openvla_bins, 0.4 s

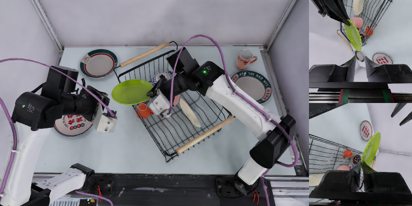R -17 -27 806, -78 39 50, -59 -73 -35, 5. L -164 -8 733, 59 2 80, -35 91 23, 30. Camera 958, -2 -51 -86

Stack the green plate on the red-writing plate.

128 128 128 128 128 128 0 148 128 156 122 131 120 92
